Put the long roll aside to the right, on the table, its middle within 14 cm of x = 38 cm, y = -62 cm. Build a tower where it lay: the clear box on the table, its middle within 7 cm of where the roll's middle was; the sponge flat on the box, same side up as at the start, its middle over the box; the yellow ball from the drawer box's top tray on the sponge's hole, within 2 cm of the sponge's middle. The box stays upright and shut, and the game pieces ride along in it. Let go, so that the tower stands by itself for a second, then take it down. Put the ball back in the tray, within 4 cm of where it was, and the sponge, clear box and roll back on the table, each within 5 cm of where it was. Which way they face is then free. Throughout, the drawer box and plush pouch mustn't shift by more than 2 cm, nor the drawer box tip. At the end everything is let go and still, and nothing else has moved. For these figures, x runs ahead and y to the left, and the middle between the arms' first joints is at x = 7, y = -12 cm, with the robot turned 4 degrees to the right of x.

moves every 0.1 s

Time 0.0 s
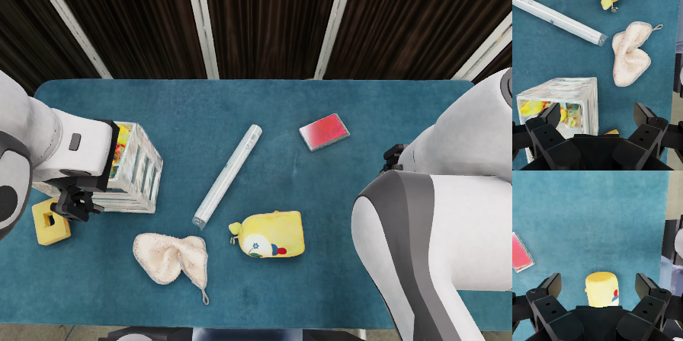C569 R556637284500600501497501400085e553553165 L435634292501600505493505400085e427554170

R495502503 L494501497500497500500
R489505506 L487501495500495500500
R474515514500496500500 L470507488499486500500
R465523521500492500500 L458512483498479499500
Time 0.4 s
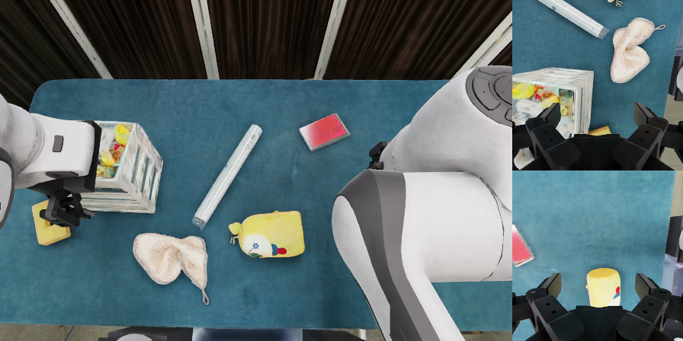C569 R549641287501600501501501400085e553551170 L427635289501600504508504400085e430555168

R454531527500484500500 L450517480498472499500
R451534530499478500500 L450516481498467499500
R448535531499472501500 L453516484498465499500
R449535531499469501500 L456516486498466498500
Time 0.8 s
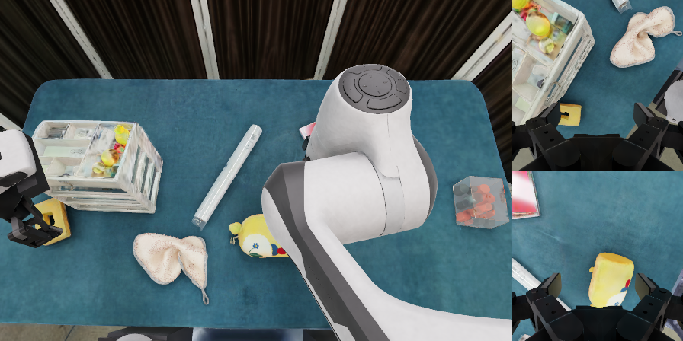C569 R528655299500600500537500407085e553546191 L407642281503600502555500416085e437556167

R450535531500468501477 L458518489499466498500
R449535530500468500477 L459519492499466498500
R450536531500469500481 L463525499499466498500
R451536532500471500490 L468530505499465497500
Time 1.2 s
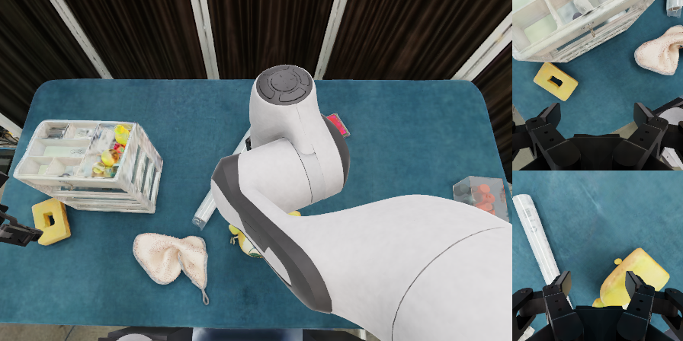C569 R507670310500600500575500434062e547547217 L391651278506600502589496455085e441552176

R452537533500477500500 L474538512500465497500
R453539532500482500500 L477541513501466498500
R458536528500491500500 L476545512501466498500
R464531524 L474547510501465498500
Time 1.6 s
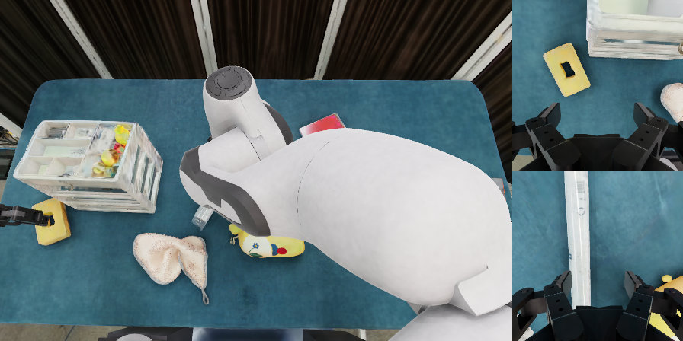C569 R488686322499600500587501451061e539555238 L380668282508599506599492507085e434546194

R478520516 L472547507501470498500
R487513510 L474545505501475499500
R497505504 L484532503501484499500
R499501502 L491520502501492500500
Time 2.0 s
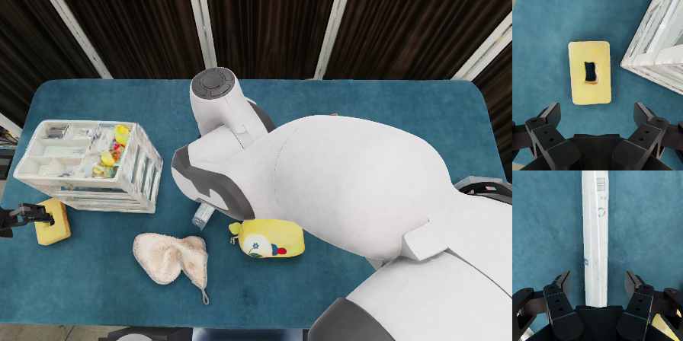C569 R483691325499600500587501451061e536559245 L371685283507599509592490537085e424545211

L498506502
L499501501
hold
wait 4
R499508500
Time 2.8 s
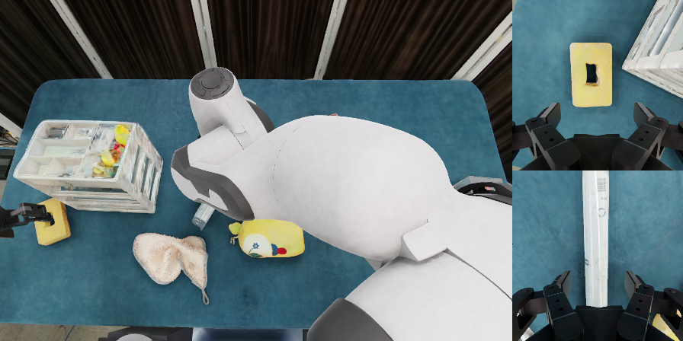C569 R483691325500600500587500451061e535560245 L371685284507599510592490538085e423545213

R499516501
R498531502500499500500
R498538502
R498531502
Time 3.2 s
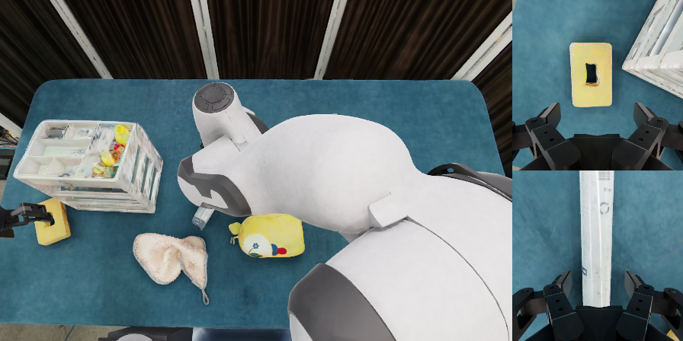C569 R482703325500600499588500452061e533565251 L371685284507599510592490538085e423545213

R499520502
R500507502500500500460
R500506500500500500460
R499504500500500500460
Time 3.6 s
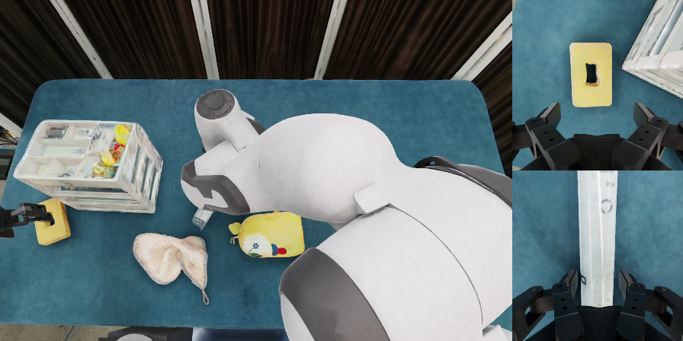C569 R482707325500600499588500452044e532567253 L371685284507599510592490538085e423545213

R499502501500500500460
R499500501500500500460
R500500500500500500466
R500500500500500500467
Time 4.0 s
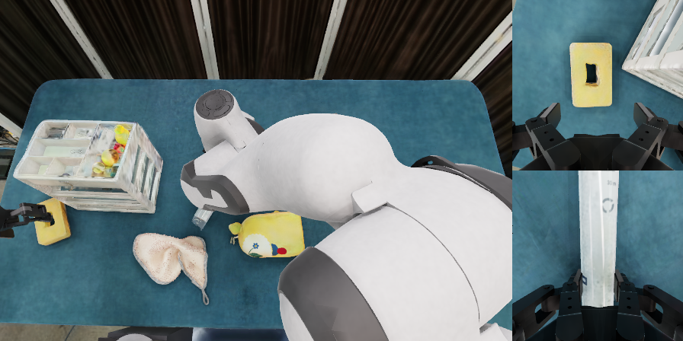C569 R482707325500600499588500452032e532567253 L371686284507599510592490538085e423545213

R500501500500500500467
R500498500500500500467
R500496500
R500490500
R500483500
R499474501
R498469502
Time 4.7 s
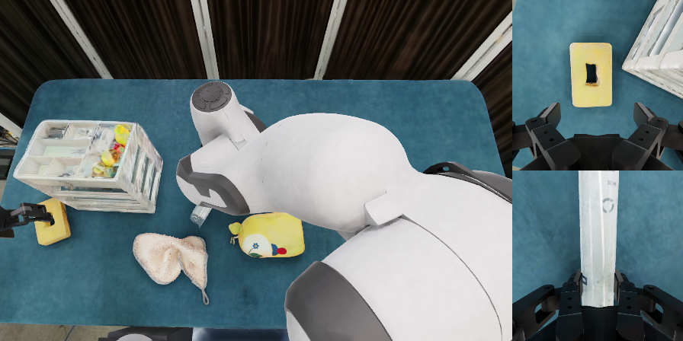C569 R482700326501600500588500452032e533564250 L371686284507599510592490538085e423545213

R499475503
R500484503
R500495501
hold
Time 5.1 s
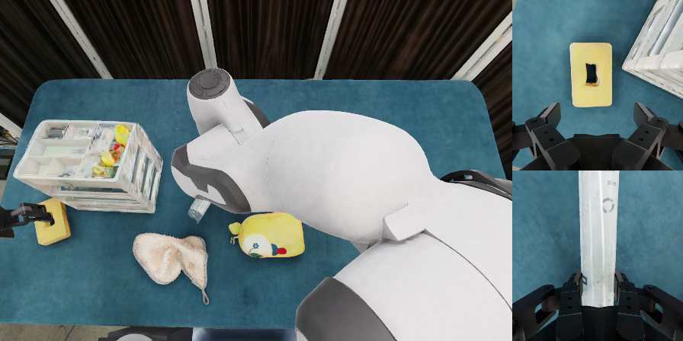C569 R482694327501600500588499452032e534562248 L371686284507599510592490538085e423545213

hold
hold
hold
hold
hold
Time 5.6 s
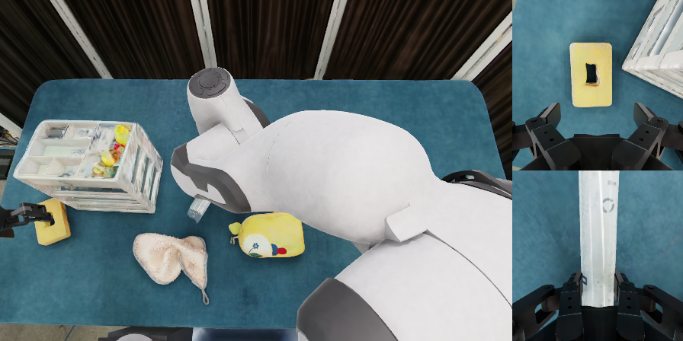C569 R482694327500600499588500452032e534562247 L371686284507599510592490538085e423545213

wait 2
R501493502
R501487504
R510472506
R517464505
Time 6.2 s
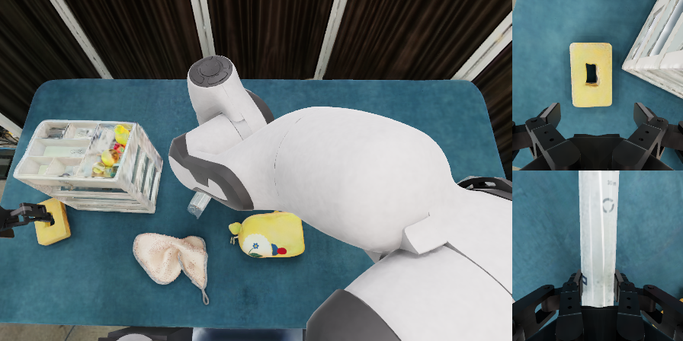C569 R484686329500600500588500452032e537559244 L371686284507599510592490538085e423545213

R537462499
R549468493500498500490
R561481485500496500490
R564487483500496500490
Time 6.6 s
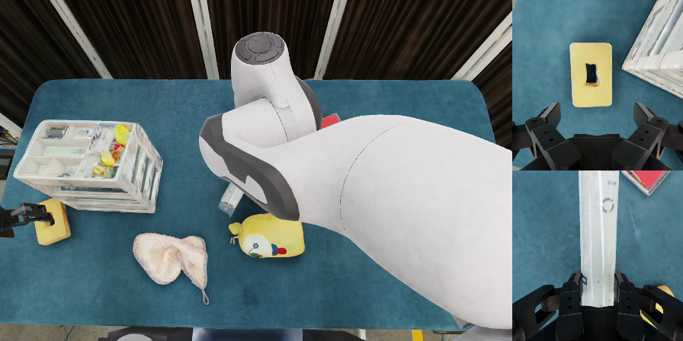C569 R505674326501600499589499455032e544551232 L371686284507599510592490538085e423545213

R565495479500495501490
R564498480501495501490
R564504479501494501490
R563507479501494500490
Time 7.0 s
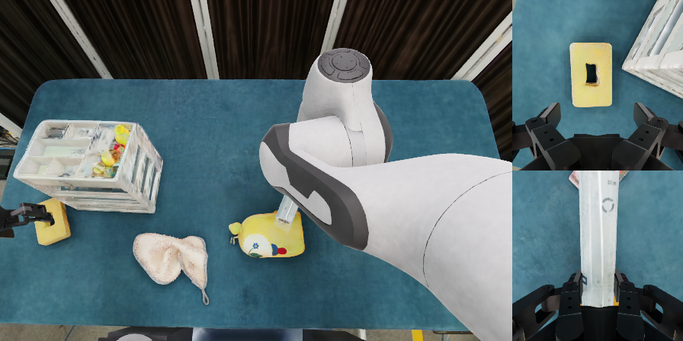C569 R533674318500600499593500462032e551547221 L371686284507599510592490538085e423545213

R563510479501494500490
R563512479501494500490
R563515480501494500490
R563517481500494500490
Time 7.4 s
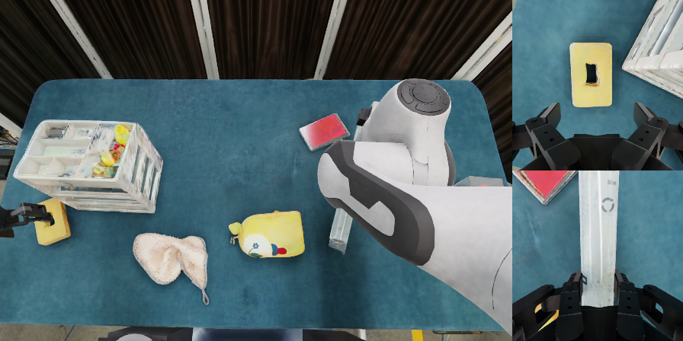C569 R559679309500600499596500471032e555546216 L371686284507599510592490538085e423545213

R562521482500494500490
R562523483501495500490
R561528484501496499490
R559530485501496499490
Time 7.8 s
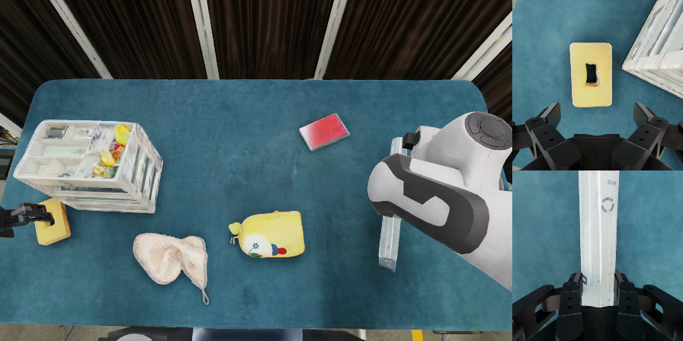C569 R585689302500600499597500477032e560547221 L371686284507599510592490538085e423545213

R551532490
R545532493
R526529498
R512524501
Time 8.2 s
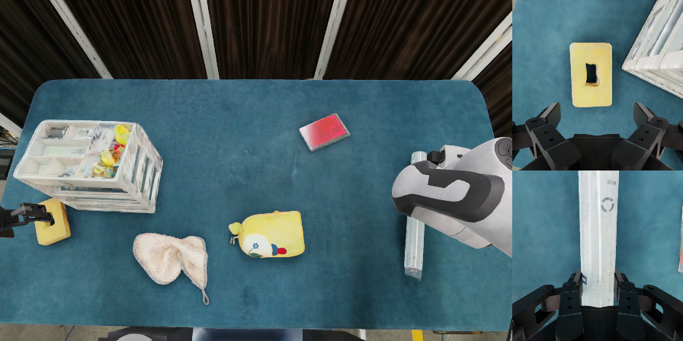C569 R601702298500600500598500479033e566552233 L371686284507599510592490538085e423545213

R500517503
R500514502
R502509501500501500529
R501506501500500500529
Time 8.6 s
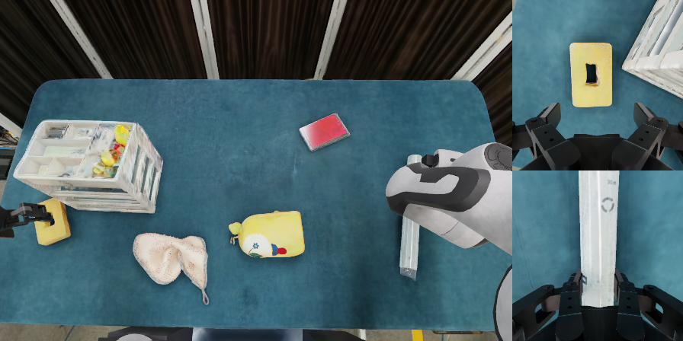C569 R601707299500600500598500478036e567554238 L371686284507599510592490538085e423545213

R500502502500500500529
R500501501500500500522
R501501500500500500513
R501501500500500500505
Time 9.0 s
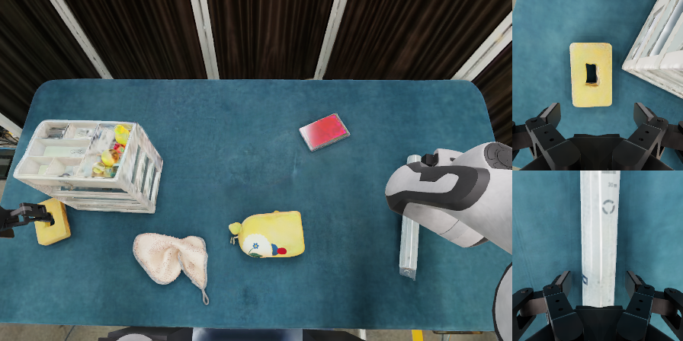C569 R601707299500600500598500478062e567554238 L371686284507599510592490538085e423545213

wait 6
R500497500
R500494500
R500485500
R500478498
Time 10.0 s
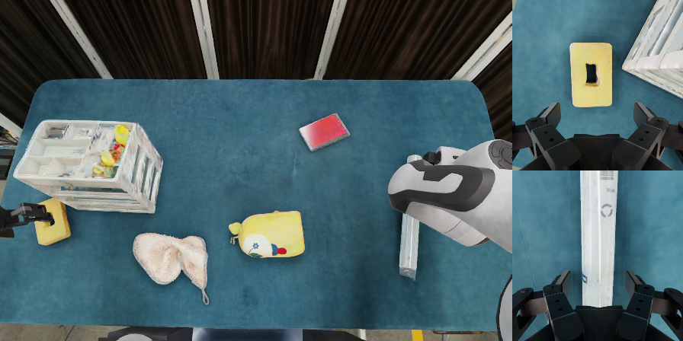C569 R601703300500600500598500479062e567553235 L371686284507599510592490538085e423545213

R506463498500499500522
R511454499499499500522
R529453500499497500519
R541459501499495499510
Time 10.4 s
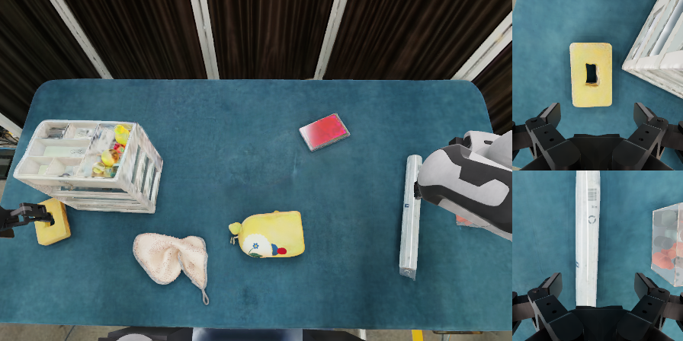C569 R609686300500600501598500482084e565548223 L371686284507599510592490538085e423545213

R559475502499494499500
R566484503499494500500
R564496505499495501500
R557502505499496501500
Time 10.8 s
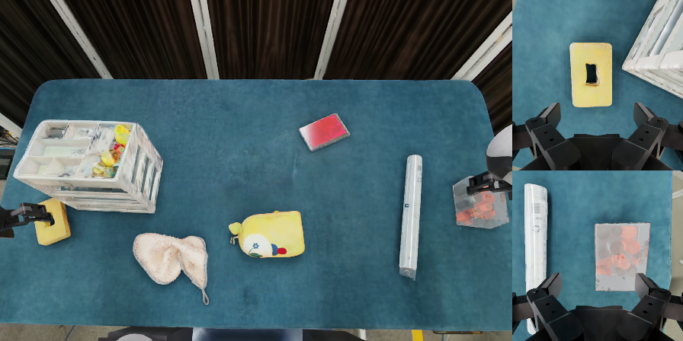C569 R635680302500600500599500490084e571551227 L371686284507599510592490538085e423545213

R534506504
R520505502
R505503500
hold
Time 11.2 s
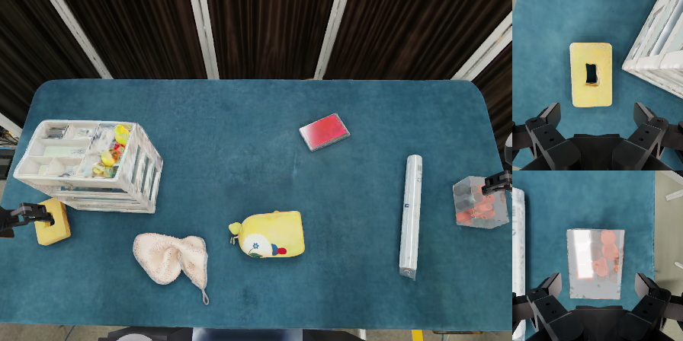C569 R643682302500600499600500491084e575554233 L371686284507599510592490538085e423545213

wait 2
R499506501
R498514501
R497525502
R498531502501501500500
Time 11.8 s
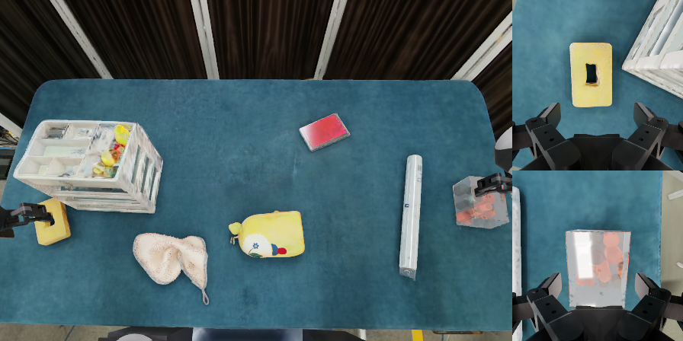C569 R642689303500600499600500491084e576555236 L371686284507599510592490538085e423545213

R499525502
R501518500
R500510500
R500509500
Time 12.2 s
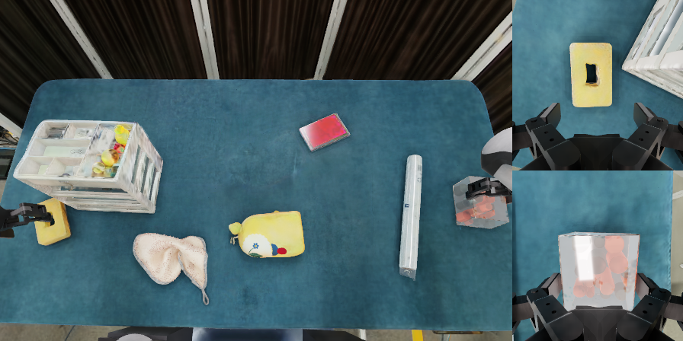C569 R642696303500600500600500490084e578558240 L371686284507599510592490538085e423545213

R500507500500500499460
R500505500500500499460
R500502500500500500460
R500502499499500500460
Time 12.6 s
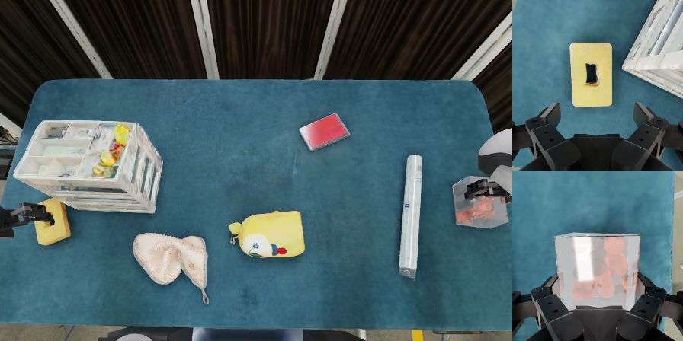C569 R642697303500600500600500490078e578559241 L371686284507599510592490538085e423545213

R500502499499500500460
R500502499499500500460
R500500499
R499498499
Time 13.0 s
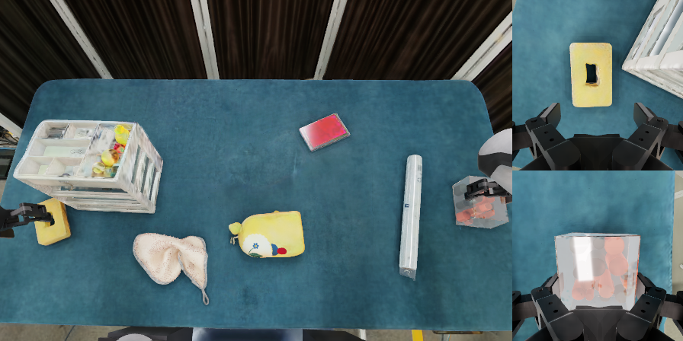C569 R642697303500600500600500490078e578559241 L371686284507599510592490538085e423545213

R500491499
R500484499
R492476501500502500490
R482474502500503500490
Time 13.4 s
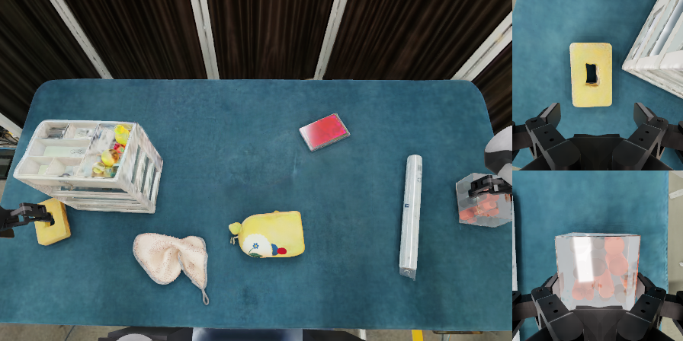C569 R640691304500600500599500489078e576556238 L371686284507599510592490538085e423545213

R480482501
R486489500500502499490
R497496498
R500497500
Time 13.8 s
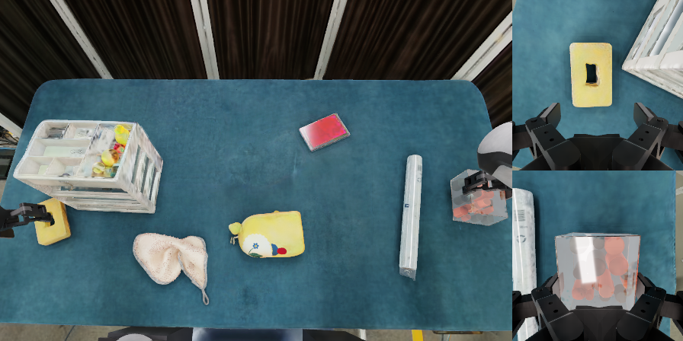C569 R635688304500600499599500486078e573554234 L371686284507599510592490538085e423545213

R501497500
R501497500
R500497500
R500497500
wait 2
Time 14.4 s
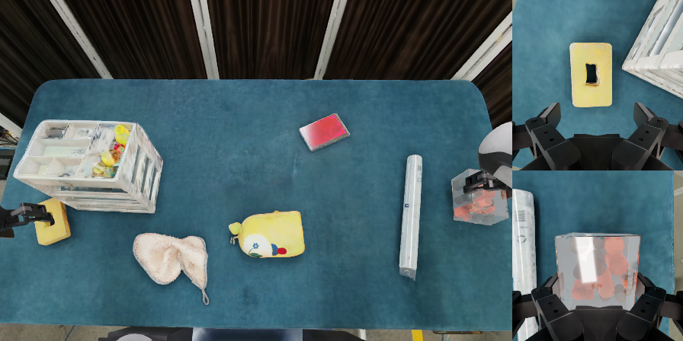C569 R636687304500600499599500486078e573553233 L371686284507599510592490538085e423545213

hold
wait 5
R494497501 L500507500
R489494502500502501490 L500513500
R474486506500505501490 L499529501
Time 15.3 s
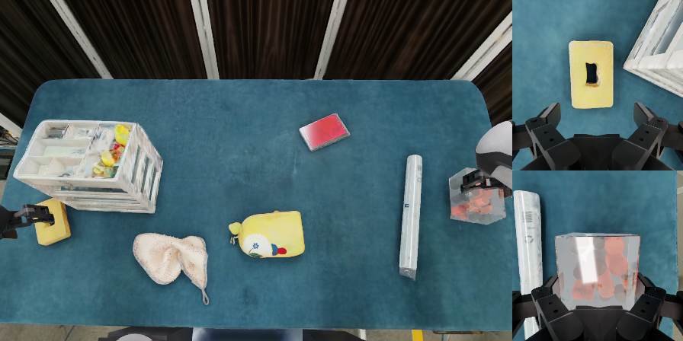C569 R632685304500600499599500484078e571552231 L371689284507599510592490538085e420546217

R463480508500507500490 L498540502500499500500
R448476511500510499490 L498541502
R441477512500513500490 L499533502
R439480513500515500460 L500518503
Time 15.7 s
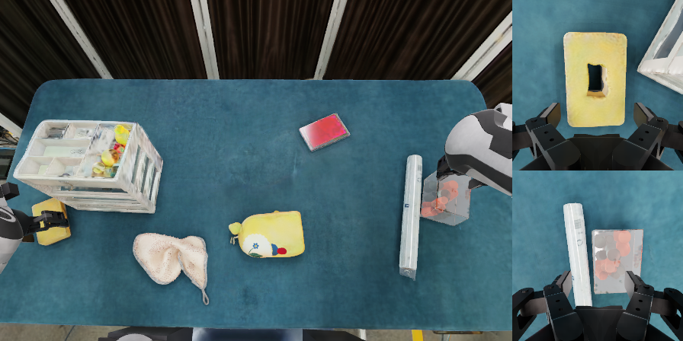C569 R611675309500600500595500468057e565548222 L371704284507599510591490539085e413550232

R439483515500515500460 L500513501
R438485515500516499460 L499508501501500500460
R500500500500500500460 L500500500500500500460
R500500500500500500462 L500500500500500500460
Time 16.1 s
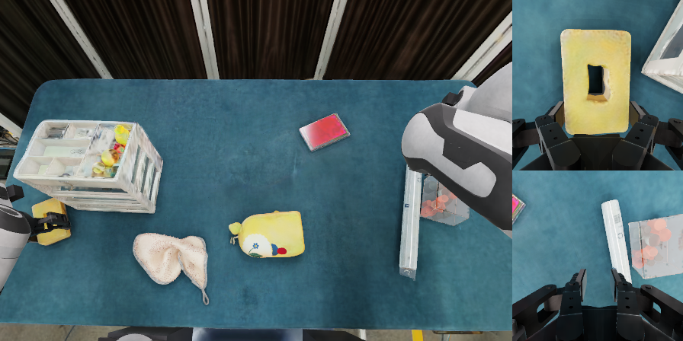C569 R596671312500600500590500457024e560546217 L371707284507599510591490539067e411552235

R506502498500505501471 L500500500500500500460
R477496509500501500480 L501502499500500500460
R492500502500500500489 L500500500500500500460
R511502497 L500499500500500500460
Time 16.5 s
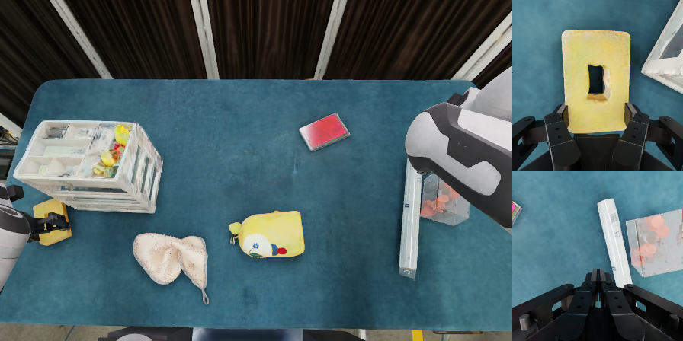C569 R594671313500600500589500454001e561546217 L371707284507599510591490539059e411552235

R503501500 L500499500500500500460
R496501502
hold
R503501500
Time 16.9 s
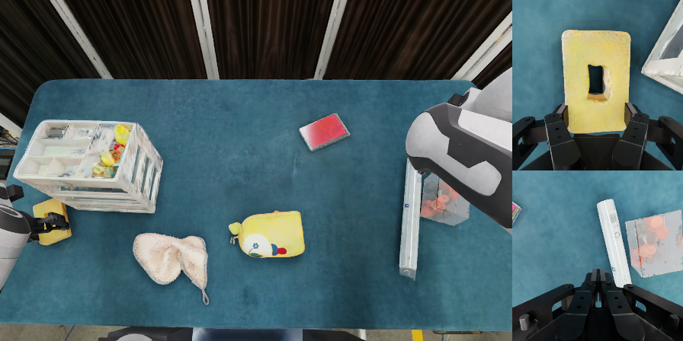C569 R594671313500600500589500454001e561546217 L371707284507599510591490539059e411552235

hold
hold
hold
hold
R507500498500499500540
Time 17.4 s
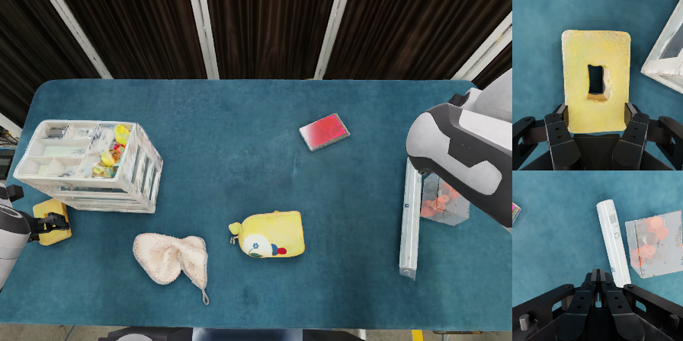C569 R594671313500600500589500454003e561546218 L371707284507599510591490539059e411552235

R514500496500497500540
R534507491500491500540
R547514489499485500540
R553522487499487500540
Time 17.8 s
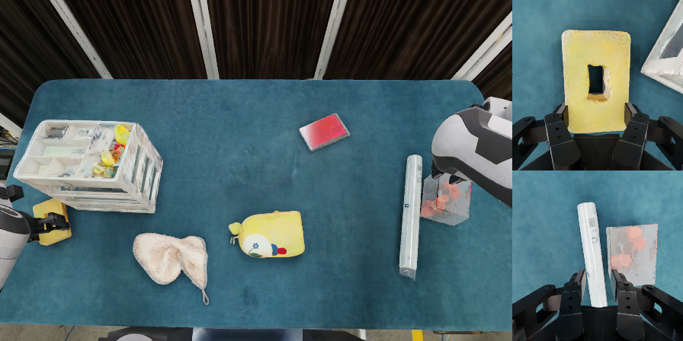C569 R609675309500600500595500468035e564547221 L371707284507599510591490539058e411552235

R549524488500491500540
R530519493500496500540
R518514496500499500537
R504504502500500500529
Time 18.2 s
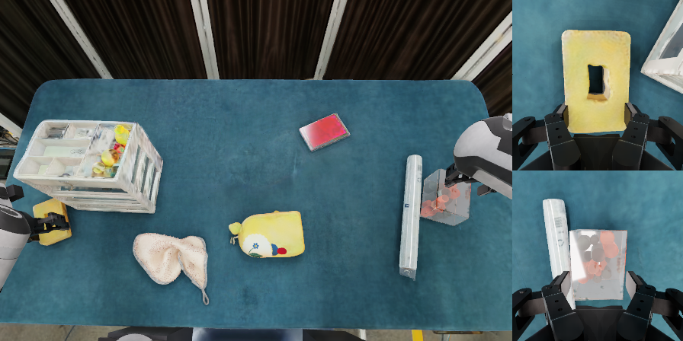C569 R621682306500600499596500473068e568550227 L371707284507599510591490539058e411552235

R501500501500500500521
R500499499500500500512
hold
hold
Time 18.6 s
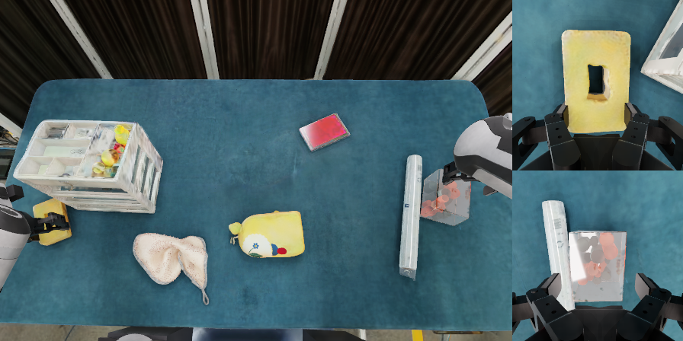C569 R621682306500600500596500473085e568550228 L371707284507599510591490539058e411552235

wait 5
R500507500
R499514500
R500525501
R500530502
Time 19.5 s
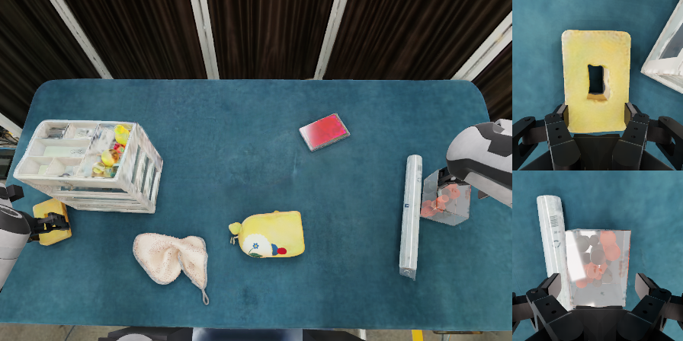C569 R621689306500600499596499473085e569552231 L371707284507599510591490539058e411552235

R500526502
R500518502
R500511502
R500510501
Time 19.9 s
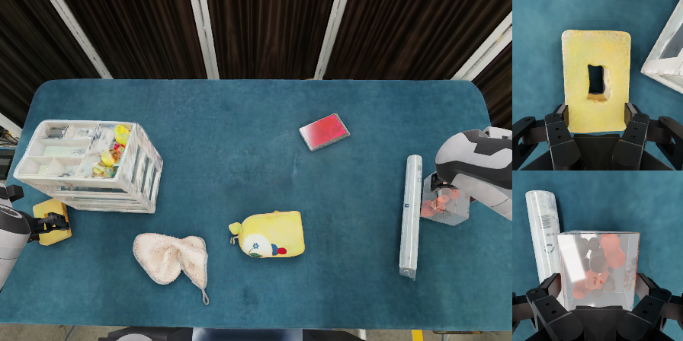C569 R621696306500600499596499473085e570554237 L371707284507599510591490539058e411552235

R500508501501500500460
R500505502501500500460
R500502502501500501460
R500502501500500501460
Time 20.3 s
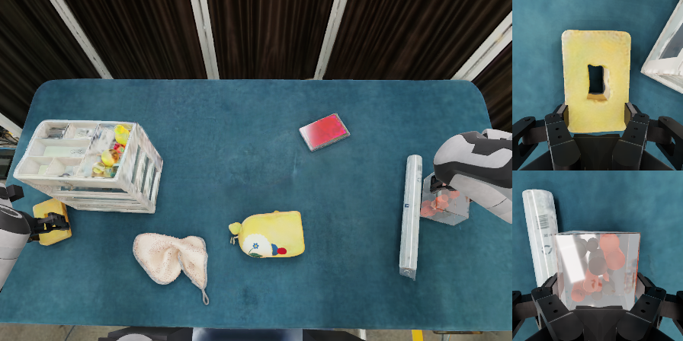C569 R621697306500600500596500474078e571555237 L371707284507599510591490539058e411552235

R500502501500500500460
R499503501500500500460
R499501501
R500498501
R500491501
R499485501
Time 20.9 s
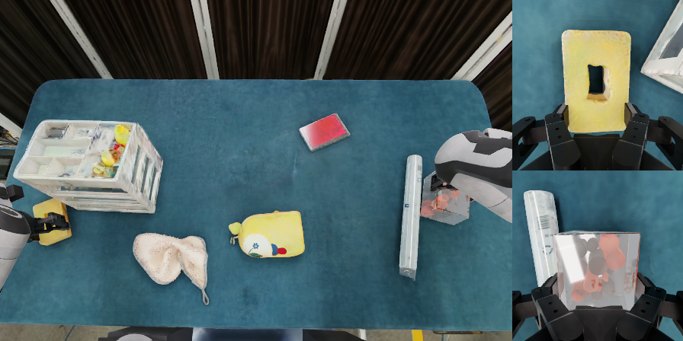C569 R621695306500600500597500474078e570554236 L371707284507599510591490539058e411552235

R495474500
R492469499
R490476499
R491485499500501500490
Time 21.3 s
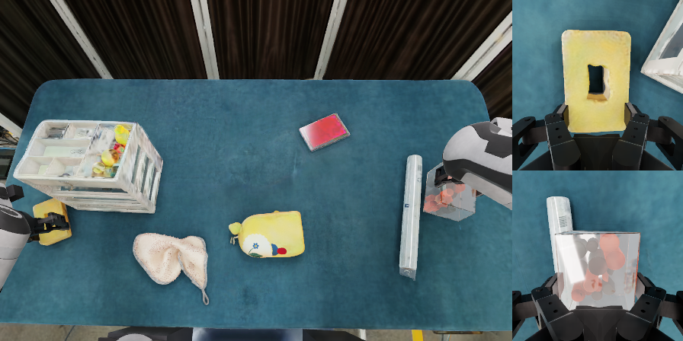C569 R618686307500600500596501474078e568551229 L371707284507599510591490539058e411552235

R496496499
R499498499
R501498500
R500498500
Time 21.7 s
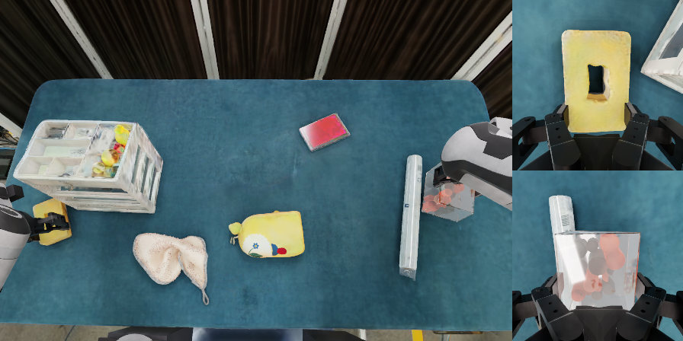C569 R617685306500600500596500473078e567550228 L371707284507599510591490539058e411552235

hold
hold
hold
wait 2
R495495500499501500490 L499499500
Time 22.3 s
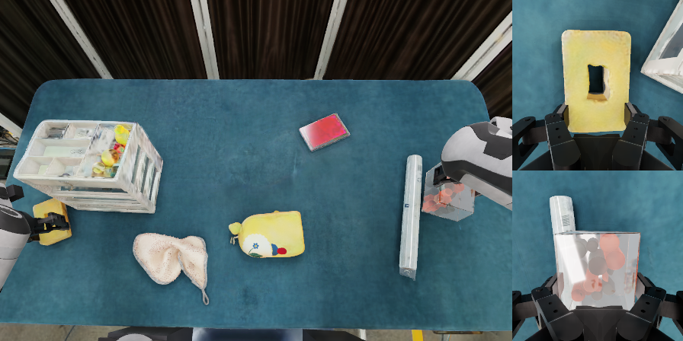C569 R617685306500600500596500473078e567550227 L371707284507599510591490539058e412552235

R490491501 L499497500
R472482503500503500490 L499491500
R459478504500505500490 L500487499
R442477505500507499490 L500477498
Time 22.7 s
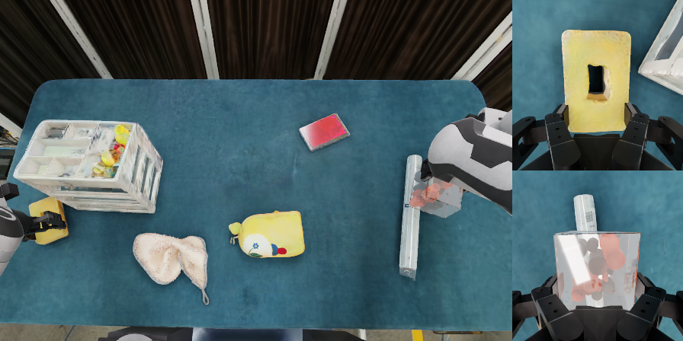C569 R604677308500600499594500467078e563547221 L370703284507599510591490539058e414550231

R437479508500509499490 L499471496
R433484510500510500490 L499475495
R434486511500511500490 L499484494
R435489514500512500490 L500497497
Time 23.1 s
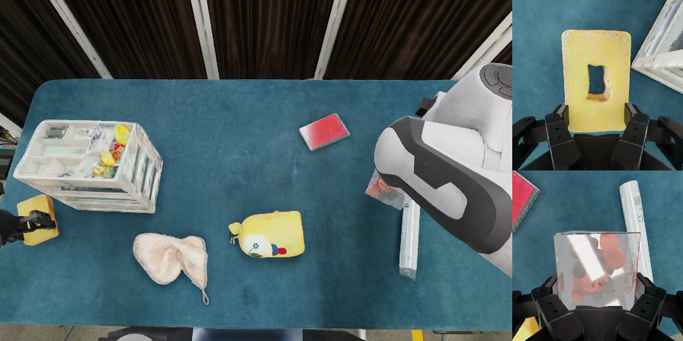C569 R576670312500600500588500453078e558546213 L370694282507599510591490539058e418547221

R433491515500512500490
R432495516500512501490
R433496517500513500490
R433500518499513500490
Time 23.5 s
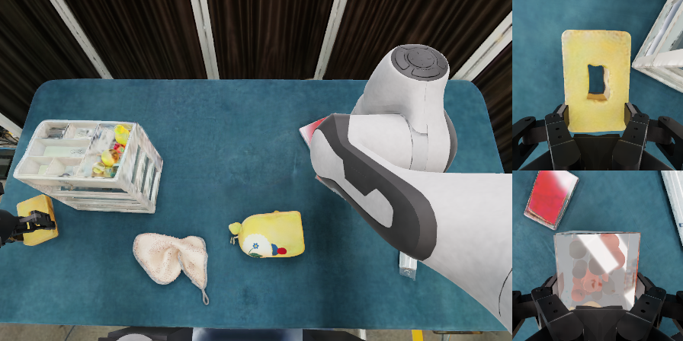C569 R548668317500600500578500437078e553546215 L370694282507599510591490539058e418547221

R433502520499512500490
R433506520500512500490
R434509518500512500490
R434515516500511500490
